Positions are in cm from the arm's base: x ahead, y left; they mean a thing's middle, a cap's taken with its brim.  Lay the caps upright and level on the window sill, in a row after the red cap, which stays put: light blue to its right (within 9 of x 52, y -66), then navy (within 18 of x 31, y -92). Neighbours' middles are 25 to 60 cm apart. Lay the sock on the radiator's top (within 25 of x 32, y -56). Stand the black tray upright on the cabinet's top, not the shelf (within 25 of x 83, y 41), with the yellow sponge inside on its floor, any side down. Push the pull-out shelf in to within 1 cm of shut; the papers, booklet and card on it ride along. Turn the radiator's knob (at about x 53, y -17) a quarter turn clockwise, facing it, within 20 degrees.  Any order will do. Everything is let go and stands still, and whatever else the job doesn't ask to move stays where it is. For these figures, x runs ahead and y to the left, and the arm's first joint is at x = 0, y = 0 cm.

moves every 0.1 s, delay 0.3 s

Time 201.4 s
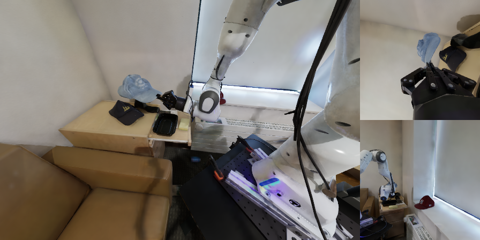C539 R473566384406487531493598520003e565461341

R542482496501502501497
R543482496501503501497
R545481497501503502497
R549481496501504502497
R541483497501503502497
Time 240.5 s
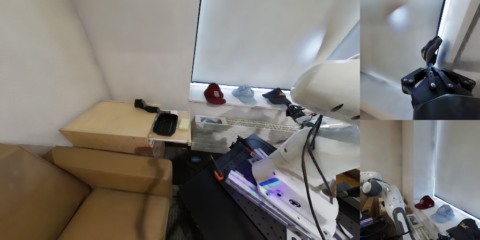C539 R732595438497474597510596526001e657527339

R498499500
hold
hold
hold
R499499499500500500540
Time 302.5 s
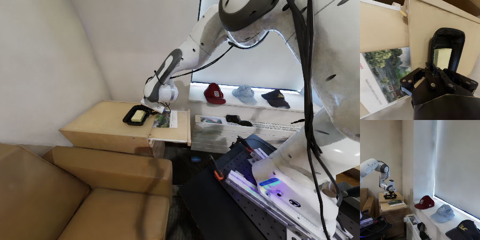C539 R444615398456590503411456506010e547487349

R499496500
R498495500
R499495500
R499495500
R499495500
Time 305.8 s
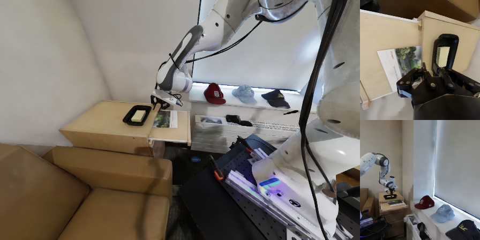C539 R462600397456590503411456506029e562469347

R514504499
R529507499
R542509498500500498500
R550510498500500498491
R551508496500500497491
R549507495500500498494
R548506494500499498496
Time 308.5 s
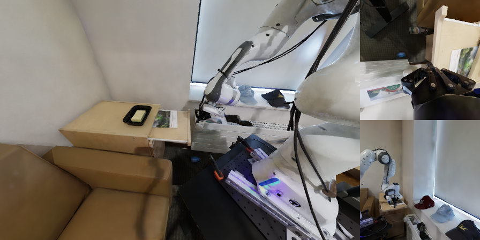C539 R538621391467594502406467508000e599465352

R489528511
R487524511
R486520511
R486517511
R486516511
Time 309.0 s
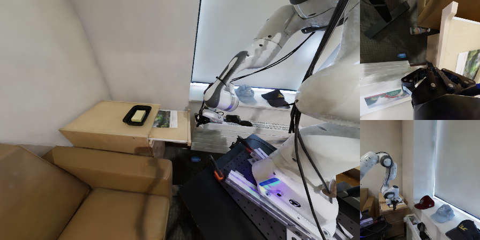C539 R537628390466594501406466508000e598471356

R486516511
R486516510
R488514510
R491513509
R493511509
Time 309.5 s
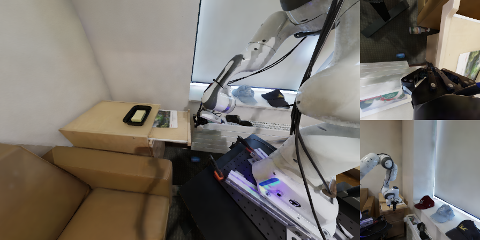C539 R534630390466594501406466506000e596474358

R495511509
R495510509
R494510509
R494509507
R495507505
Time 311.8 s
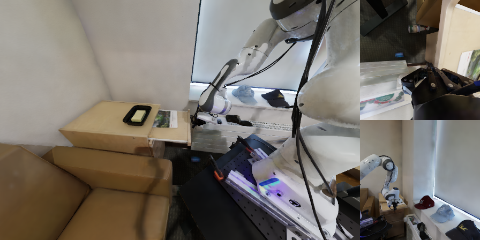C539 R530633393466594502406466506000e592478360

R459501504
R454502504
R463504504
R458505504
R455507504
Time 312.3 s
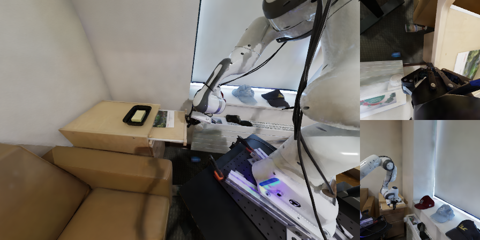C539 R520632393466594503406466505000e585478360

R464508503
R459509503
R454509503
R463510503
R457510503
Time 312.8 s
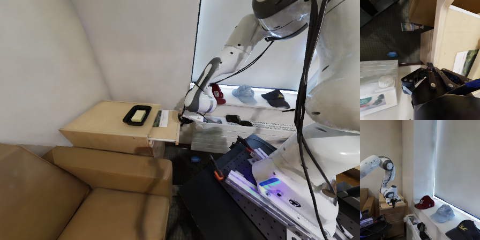C539 R506631394466594504406466505000e574478358

R453510503
R462510503
R457511503
R454511503
R463511503
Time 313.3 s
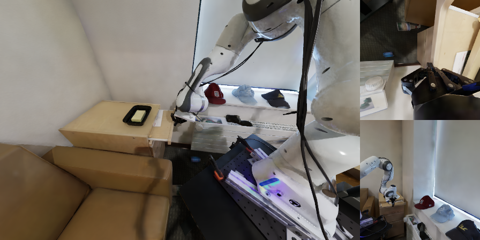C539 R495631395466594504406466505000e566480357

R459511503
R458511503
R462511503
R463511503
R467512503
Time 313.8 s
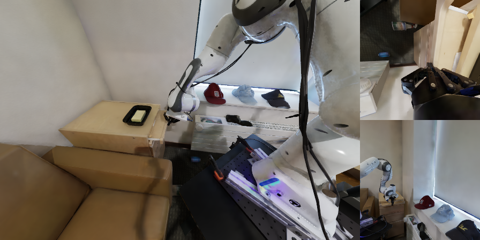C539 R481631395466594504406466505000e558483354

R471512503
R474512502
R478512502
R481511502
R485511501
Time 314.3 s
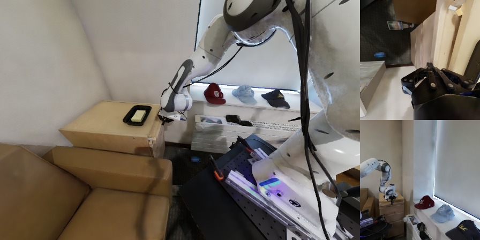C539 R472631396466594504406466504000e552486352

R487511501
R487511500
R487511500
R486511500
R488511500
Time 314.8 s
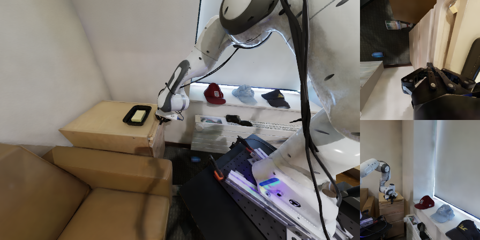C539 R468631397466594504406466504000e550487351

R490511500
R492511499
R493511499
R494510499
R495508499
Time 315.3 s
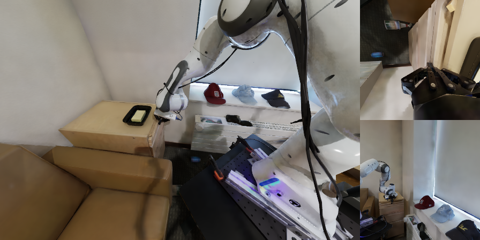C539 R465632397466594503406466505000e548489351

R497505499
R498501499
R498499499
R498497499
R498497499
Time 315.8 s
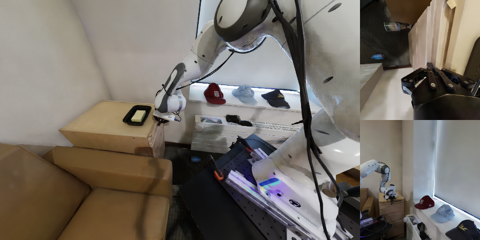C539 R464635397467594502406466508000e547491351

R498497499
R498497499
R498497499
R498497499
R498497499
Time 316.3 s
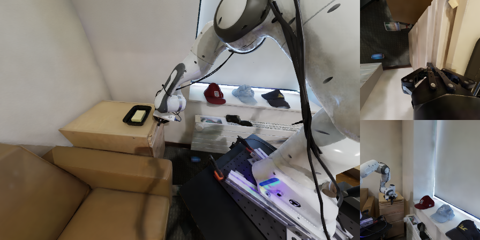C539 R464635397467594502406466506000e547491351

R498497499
R513494498
R528491497
R535490497
R549485496500500500527
R561483495500500499527
R561484494500500499524
R563481492500500498540
R561480490501500498536
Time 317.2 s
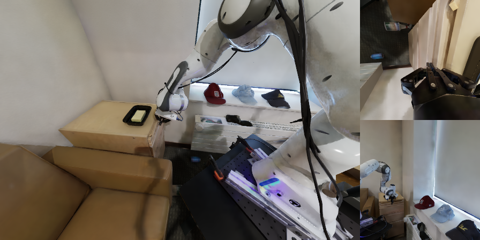C539 R469632397465594502407465506011e552488352

R558480488501499498527
R547484488501499498519
R543486488501499498539
R540488490501500498530
R538489490501500498529
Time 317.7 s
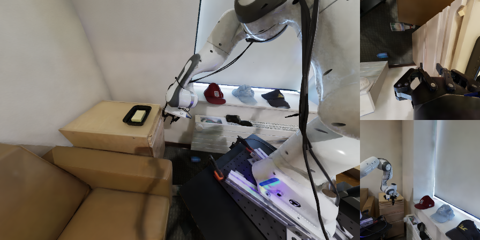C539 R483627398465593501407465506055e561480354

R536491491501500499521
R534492492501499499512
R532493493
R531493493
R530493493
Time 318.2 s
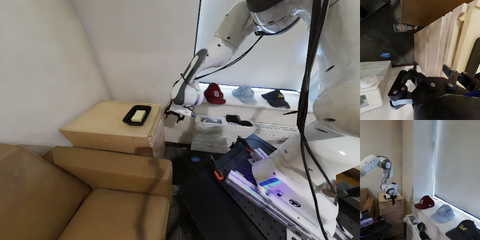C539 R490623397465594502407465507085e566476354

R529493492
R527495493
R524496493
R522497493
R520498493
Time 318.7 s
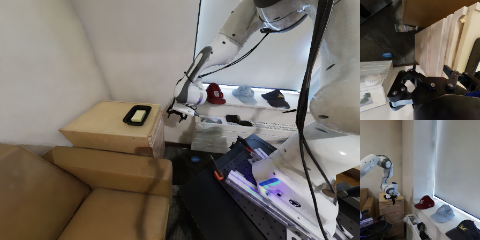C539 R493622396464593501407464506085e569474354

R520498494
R520498494
R518499494
R513499494
R506499495
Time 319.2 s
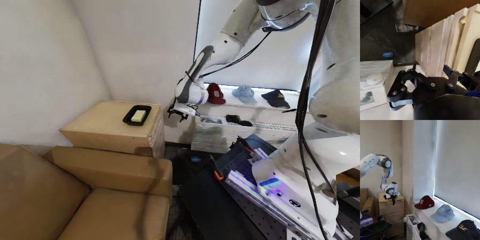C539 R495621396465593502407465506085e570473354

R501499497
R497500499
R497501500
R498501501
R498502502
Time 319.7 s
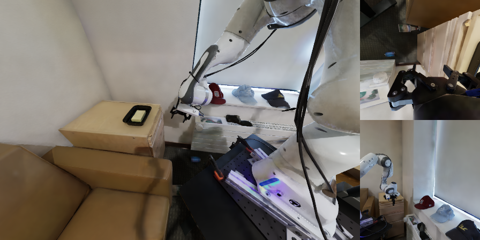C539 R499621394466594502406466504085e573471353

R498502502
R498502502
R498502502
R499502502
R499502502
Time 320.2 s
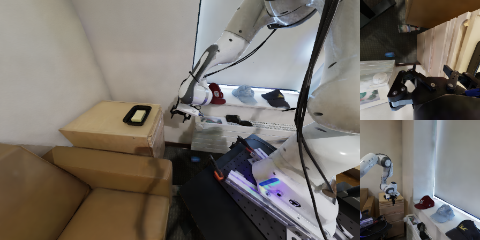C539 R499621394466594502406465505085e573471353

R497503501499500499500e497503501
R493508499497499499500e495507503
R489515496495497497500e492512506
R486525492491494495500e488520509
R485535490488492492500e485529513
R488544490486491488500e482538516
R494552492486491484500e480546517
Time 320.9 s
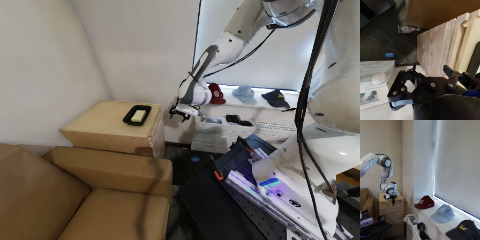C539 R497621393467594500406467505085e571472354

R504559495487490480500e477552517
R516563500489491475500e475558516
R530566507492491470500e473562513
R543564516497492465500e472566510
R554560526501493462500e472568506
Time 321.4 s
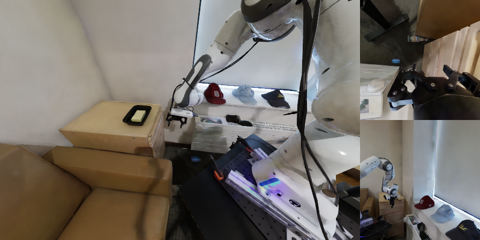C539 R497637388488597481401487495085e565484358

R561552536506495459500e472569502
R566542544510496459500e473569498
R566531550515497459500e475567495
R563519553517498461500e478564492
R556508551519499464500e480560490
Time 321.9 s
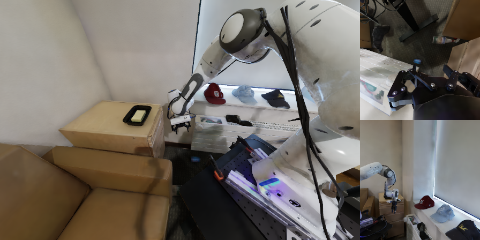C539 R516654394532593483405530487085e557501360

R548500547519500468500e483555489
R538495540518500473500e486548489
R528494530514500479500e489540490
R519497519509501485500e493531492
R511500508504501491500e496523494
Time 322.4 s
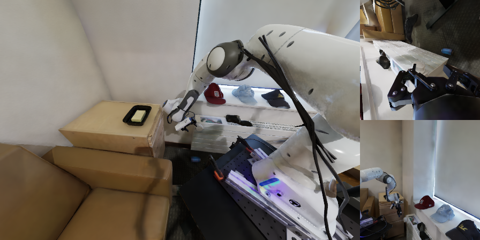C539 R540656415573568508432573499085e550519358

R507503501500501495500
R505504497498501497500
R505504495498501497500
R505504494497502497500
R505504493497501497500
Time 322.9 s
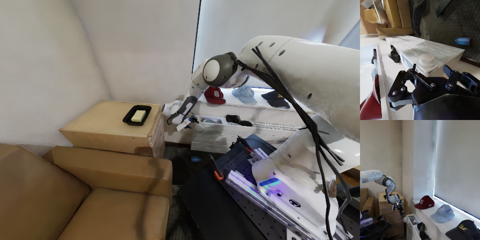C539 R544654421579559515439579507085e548525356

R504505494497501498500
R502505494497501499500
R500502496
R499500498
R498499499
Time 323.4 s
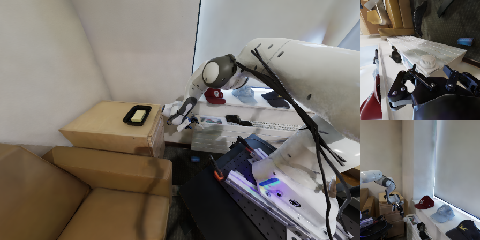C539 R545655420581557514442581507085e548527356

R498499498
R499499498
R500500498
hold
hold
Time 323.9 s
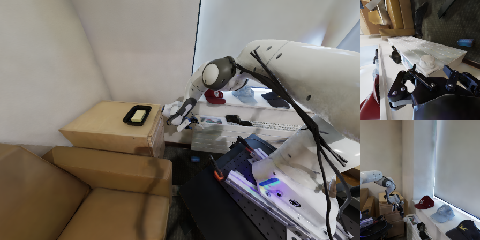C539 R545655420581557513442581506085e548528355

hold
R507504500
R512508501
R518512502
R522515503
R524517505
R522518506
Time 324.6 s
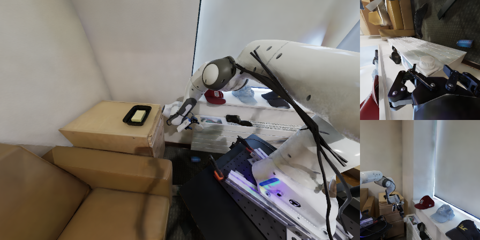C539 R546656420581557512442581506085e549528356

R516515507501497502500
R513514507502497502500
R511512508502497502500
R508510508502496502500
R508509508502496502500
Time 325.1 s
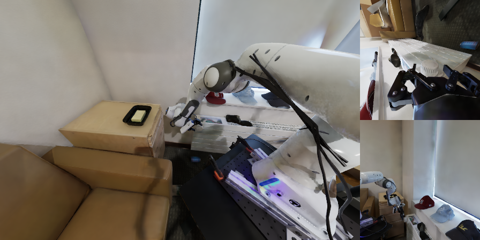C539 R553660419582556509443582506085e551531357

R508509508502496502500
R507509507502496502500
R507508507502497502500
R505507506502497502460
R504506507502497502460e498498500
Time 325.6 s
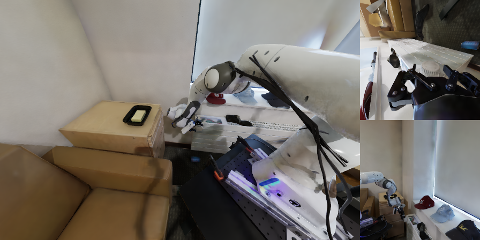C539 R556662420582557509443582506085e552532357

R503506507502496502460e498498499
R502505506502497501460
R502503503501497500460
R503502503501497500460
R503502503501497500460
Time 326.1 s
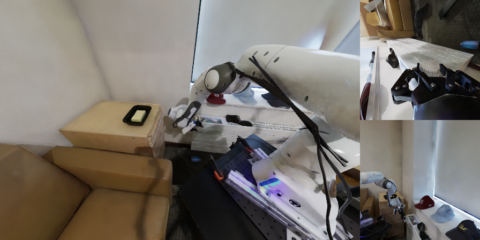C539 R556663421581557510442581506062e552532357

R503502503501498501460
R502502503
R502502503
R502502503
R502502503
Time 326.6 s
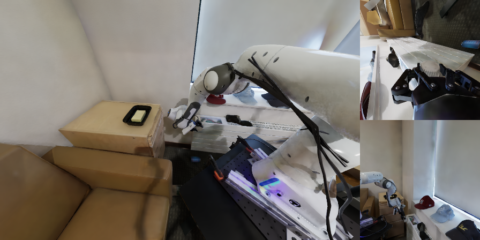C539 R556663421582556511443582506062e551532357

R502503503501499509490
R501504503502499517490
R500505503503499524490
R500505503503500528490
R499505503503500530490
R499505503504499531490
